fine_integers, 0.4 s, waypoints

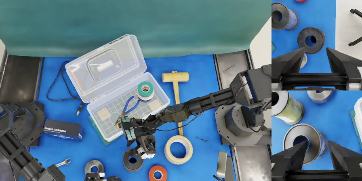R -119 0 91, -39 53 -76, 92 31 -25, 37. L -284 75 186, 11 -41 -90, -99 2 -13, 39. Camera -282 2 1018, 40 -2 -91, -2 -100 2
-11921,-25,9141,-15110,-19231,-2442,3674,-28364,7547,18616,19838,-20825,5700,3905

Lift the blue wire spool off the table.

-12730,151,8559,-14788,-19441,-2479,3758,-28337,7533,18603,19859,-20812,5722,3974
